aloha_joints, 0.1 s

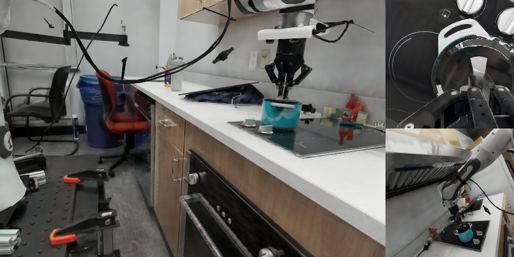R joints -8 37 16 -77 -11 113 -17, 724 49 102, 0 -1 -100, -45 89 -1, 12. Camera 204 -479 170, 39 88 -27, 92 -38 6
[-0.134, 0.650, 0.282, -1.342, -0.191, 1.973, -0.294, 0.13]

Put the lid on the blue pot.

[-0.138, 0.647, 0.284, -1.340, -0.185, 1.965, -0.298, 0.32]
